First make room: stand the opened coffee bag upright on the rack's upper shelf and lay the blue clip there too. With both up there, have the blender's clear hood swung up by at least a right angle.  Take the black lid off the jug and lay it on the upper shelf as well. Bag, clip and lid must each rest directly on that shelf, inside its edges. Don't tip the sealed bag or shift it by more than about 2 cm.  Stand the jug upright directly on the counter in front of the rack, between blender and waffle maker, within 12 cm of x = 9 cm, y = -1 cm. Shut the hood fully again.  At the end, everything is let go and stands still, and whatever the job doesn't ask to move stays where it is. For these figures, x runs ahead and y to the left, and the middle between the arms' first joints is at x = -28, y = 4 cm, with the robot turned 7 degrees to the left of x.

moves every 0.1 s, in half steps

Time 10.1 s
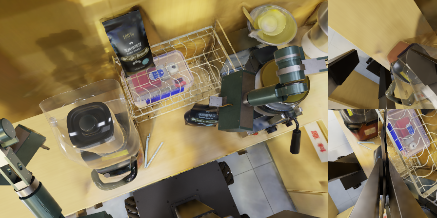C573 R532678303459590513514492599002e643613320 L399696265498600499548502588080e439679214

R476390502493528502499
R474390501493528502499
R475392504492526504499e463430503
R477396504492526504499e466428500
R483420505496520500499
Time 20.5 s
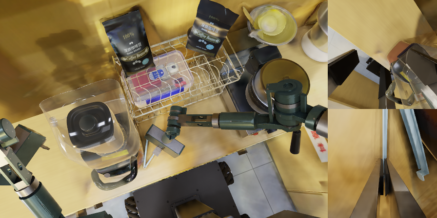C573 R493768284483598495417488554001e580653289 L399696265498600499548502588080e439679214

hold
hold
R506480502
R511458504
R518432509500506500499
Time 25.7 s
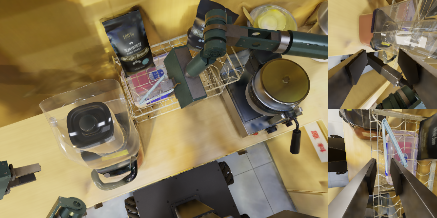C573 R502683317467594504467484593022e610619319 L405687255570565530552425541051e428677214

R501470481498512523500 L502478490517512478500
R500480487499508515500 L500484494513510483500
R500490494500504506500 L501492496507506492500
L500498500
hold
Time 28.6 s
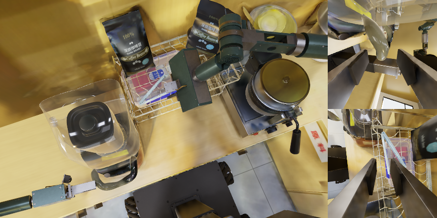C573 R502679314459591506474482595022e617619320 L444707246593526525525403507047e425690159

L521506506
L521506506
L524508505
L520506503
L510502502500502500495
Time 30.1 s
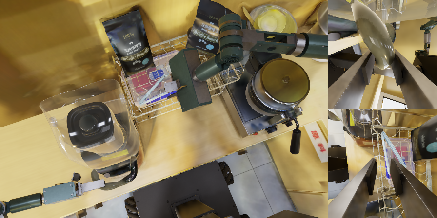C573 R502679314459591506474482595022e617619320 L449709247593526524525403507026e429691159

L500500500500500500494
L500500500500500500495
L500500500500500500495
L503484492492500497507
L506470483485500494500
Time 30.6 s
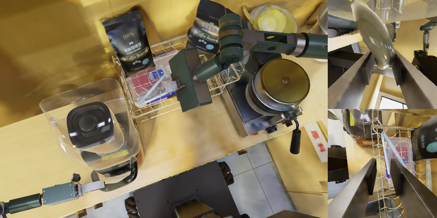C573 R502679314459591506474482595022e617619320 L450707246594526523524403511026e429691158

L508452477477500492500
L510434472470500489500
L509428476468500488500
L508428479468500488500
L506426485468500488500
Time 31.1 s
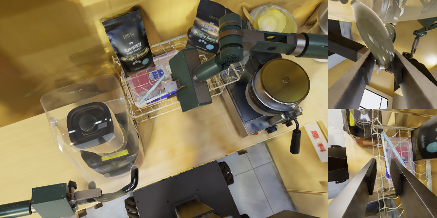C573 R502679314459591506474482595022e617619320 L452688239597521516513409540026e426690157

L504424489468500488500
L500424496470500489500
L498424499470500489500
L498424506470500489500e475496527
L496424511470500489500e472494530
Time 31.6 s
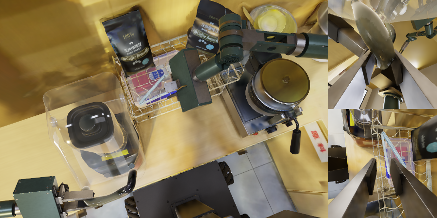C573 R502679314459591506474482595022e617619320 L453667238599513510503426568026e419688162

L494424517470500489500
L493426519470500489500
L489428524470500489500
L487430529470500489500
L487432536470500489500
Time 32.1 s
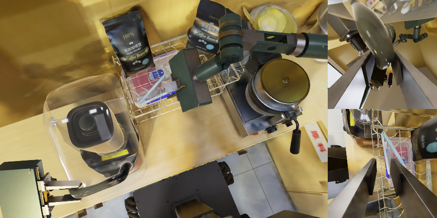C573 R502679314459591506474482595022e617619320 L450646244600504507495452588026e408684171

L486434538470500489500
L482438542472500490500
L481440546472500490500
L481444551470498489500
L481448553470498489500
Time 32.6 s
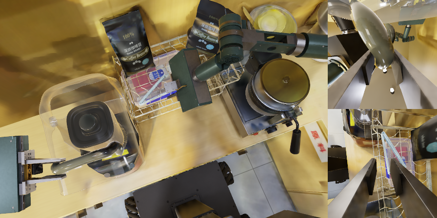C573 R502679314459591506474482595022e617619320 L446629256600494508491483598026e398678181

L485464541479500492500
L490478528489500496500
L495490513
hold
hold
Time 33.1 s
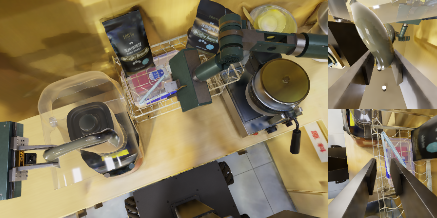C573 R502679314459591506474482595022e617620320 L444625261599492509491493599026e394674186

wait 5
R495496492499504508500 L497498509498500499500
R488490485499508515500 L494492515496500499500
R488490481499510515500 L494490517494498498500
R486490480498510516500 L493490519492498497500
R486490480499510519500 L493490519492500497500
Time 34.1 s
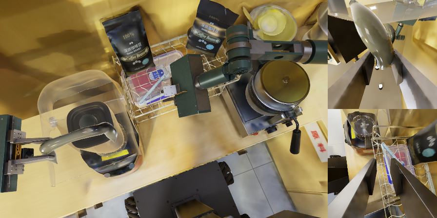C573 R498677310447584509485480597022e621622320 L443622265599490509491500600026e393673188

R488492485499508515500 L494492515494500498500
R489492483498508512500 L494492515494498498500
R488488481499510515500 L493492519494498498500
R487488478500508517500 L492492521492500497500
R489492483499508515500 L494492515
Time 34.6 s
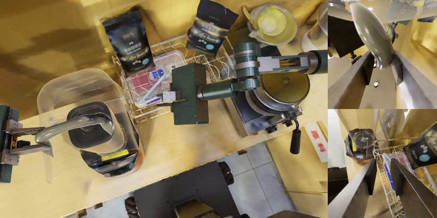C573 R495674306436576514496479598022e623626319 L441620269599487510491508599026e391670191

R489492483497508514540 L494494515494500498500
R485488482498508516540 L493494519492498497500
R486490480498510516535 L492492521492498497500
R490492481500508513518 L494494517494500498500
R488492481500506513500 L494494517494500498500
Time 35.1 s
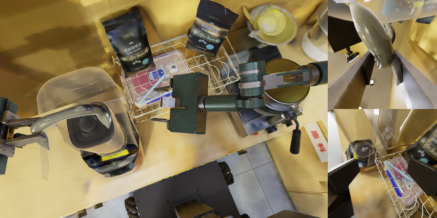C573 R492671302428567519506480598080e624631318 L440618273598486511491515599026e390669194

R486488480498510516500 L493494519492498497500
R487488478498510518500 L492494521492498497500
R488492481497506514500e496514494 L494496517494500498500
R488494481498508512500e491512495 L494496517494500498500
R486488480501510515500 L493496519492500497500
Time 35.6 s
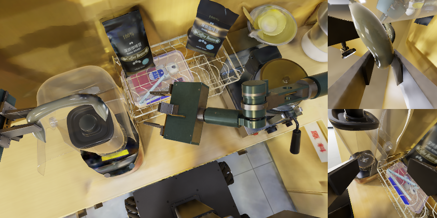C573 R487667298420554526520483596080e622638315 L438616278598483513491523597026e389666197

R485488477500508517500 L492496521492500497500
R490492481497506514500 L494496517494498498500
R490492481497508514500 L494496517494498498500
R486490480498510516500 L493496519492500497500
R486492475498508516500e484528481 L493496519492500497500
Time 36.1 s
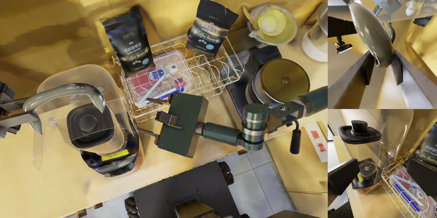C573 R484664293415542533530487595080e620648310 L436614283597481514492531595026e388664200

R489492479497506514500e484520486 L494498517494500498500
R490492481498506512500 L494498517494500498500
R490494486498506510500 L494498515494498498500
R491494484498506510500 L495500513496498499500
R492494486498506510500 L496500511496500499500
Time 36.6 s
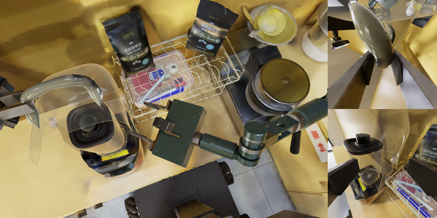C573 R481662289413532538537492592080e616654305 L434614287597480515493537593026e387662202

R492496486499504508500e488508491 L496500511
R493496489499504508500e487502495 L496500511496500499500
R495496490500502506500 L497500508
R496498492499502504500 L497500508
R494498493499504504500 L497500508498498499500
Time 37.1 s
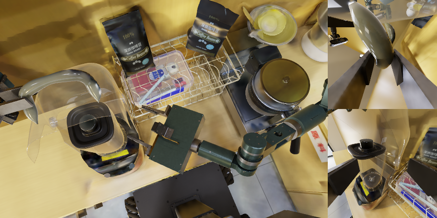C573 R479660287413527541541495591080e614657303 L434613289597479516494540591026e387661203

R494498493500504506500 L497502508
R496498492 L497502508498500499500
R498498493499502504500e490494503 L498500506
R496496494e488492504 L498500506
R496498494501502503500 L498500506498500499500
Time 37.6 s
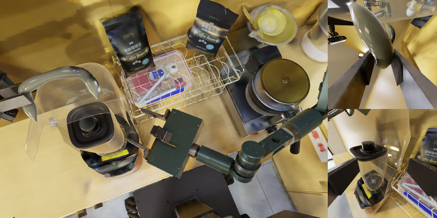C573 R479660285413523543543497590080e612658302 L433613291596479516494542590026e387661204

R497498497 L499500504
R498498495499502504500 L499502504
R497498497 L498502506
R497500497499500502500e492490505 L498500506500498500500
R497498497500502504500e491488507 L499500504
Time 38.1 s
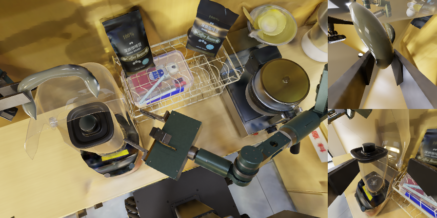C573 R478659284413521544545499589080e610659301 L433613291596479517494543590026e387660205

R498498495 L499502504500500500500
R498498495499502502500 L499502504e490492498
R497498497 L499502504497500501500e491492497
R498498495499500504500 L499502504
R497498497 L498500506
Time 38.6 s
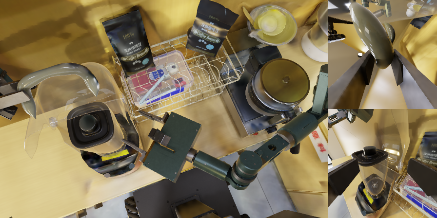C573 R477658283413518545546500589080e609659300 L432613292596479517494545589026e386659204

R499500497499502502500e492490505 L499502504
Re493488508
hold
hold
hold
R489502500502502501500e489502494
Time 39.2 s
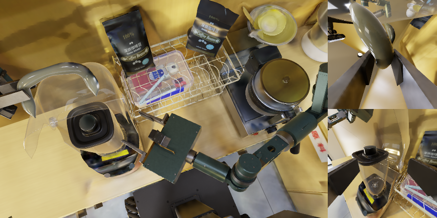C573 R477658283413518546547500588080e606659299 L432613293596479517494545589026e386659205

R461506501502508505500e459516472
R433506497505516510500e426528445
R421504484507520511500e409530424
R421494471507518511500e408524415
R435486468507514511500e423514425
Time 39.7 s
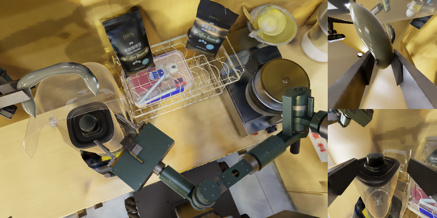C573 R459658281421506560560500580080e589664285 L432613293596479517494545589026e386659205

R460490475504510508500e452506450
R485496488e480502480
R498498495
hold
hold
hold
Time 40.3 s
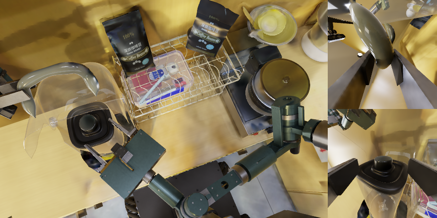C573 R456657279422504563563500578080e583665279 L432613293596479517494545589026e386659205

R491504507500500500490
R482508515500502500490
R487506512
R488504510
R484508515500502500500e494508483
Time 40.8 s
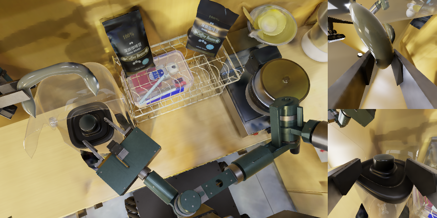C573 R452659281423504564564500577070e582664278 L432613293596479517494545589026e386659205

R487506512e497512480
R487506512500502500500
R483506517
R487504512500502500500
R485502512
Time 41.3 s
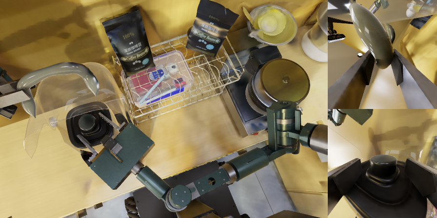C573 R448661285424504565565500576070e580665275 L432613293596479517494545589026e386659205

R480500514
R488500510
R496500505500502500460e500508489
R499500502500500500460e502510490
R500502500498500499460
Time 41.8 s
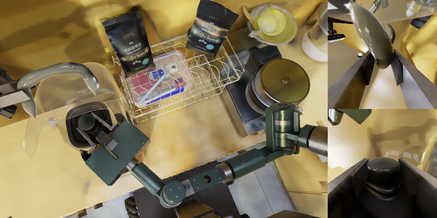C573 R446660287424503565565500576045e579665274 L432613293596479517494545589026e386659205

R502500501500500500460
R501500498500500500460
R500500500500500500460
R501484498
R502468494
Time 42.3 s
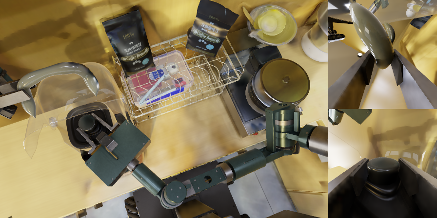C573 R446659286424504565565500576045e579665274 L432613293596479517494545589026e386659205

R511462470500494500490
R519462449500490500490
R515468452500492500490
R513476464500494500490
R507486481
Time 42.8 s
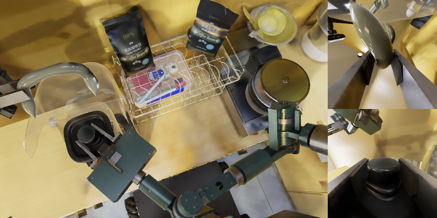C573 R450651277420505560561500580045e580665275 L432613293596479517494545589026e386659205

R501496496
hold
hold
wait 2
R514500503503498503490e515500518
R550504510508492512490e552494560
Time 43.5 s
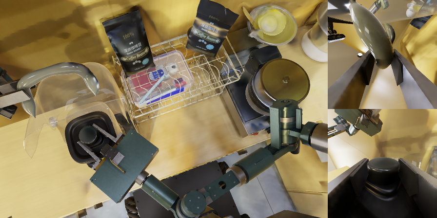C573 R453650276419501559559501581045e584664279 L432613293596479517494545589026e386659205

R593514515511484517490e594482603
R628524517509478516490e625464623
R642528519504476512490e636446616
R628528517500480506490e622442590
R585518512497488503490e579458553
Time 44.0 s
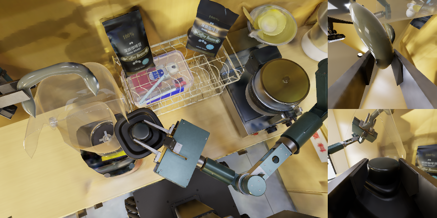C573 R484656280410489543542505590045e612654304 L432613293596479517494545589026e386659205

R536508507e534482519
R508502503
R500500500
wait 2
R519554582497518490490e517488511
R588654763490560475490e553462530
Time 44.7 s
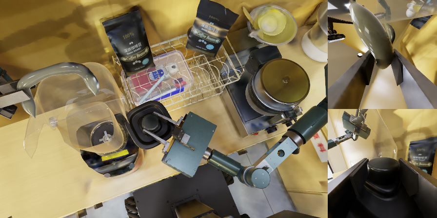C573 R491666296416495553553506585045e617651308 L432613293596479517494545589026e386659205

R576614705494548481490e542470524
R630592730497556484490e549466522
R604568675496544492490e537474516
R596538633503536492490e530478511
R557522572499520497490e515488506
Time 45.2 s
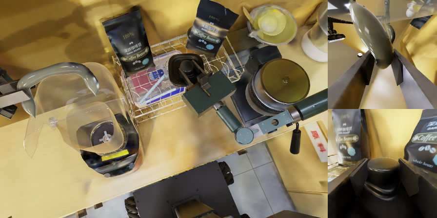C573 R516686341443505582582501557045e627644313 L432613293596479517494545589026e386659205

R519504524
hold
hold
hold
R500510500
R500520500
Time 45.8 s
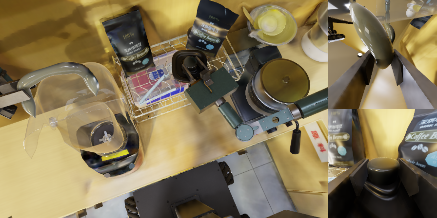C573 R519687345445504584584500555045e629643313 L432613293596479517494545589026e386659205

R500524500
R500524500
R500514500500500500518
R501504498500500500518
R500500500500500500510
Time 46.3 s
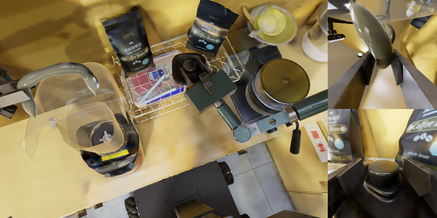C573 R520691345445504584584500555063e628645312 L432613293596479517494545589026e386659205

hold
hold
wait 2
R500482500
R498464499
R494450483497496497500
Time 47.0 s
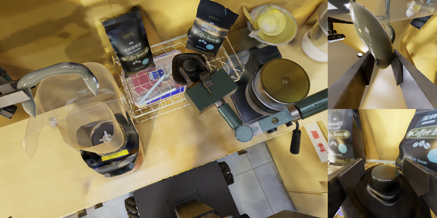C573 R519687344445506583583500556062e629642313 L432613293596479517494545589026e386659205

R490444464493490495500
R483442447490484492500
R479444435487482489500
R481446437488482491500
R481450442490484492500
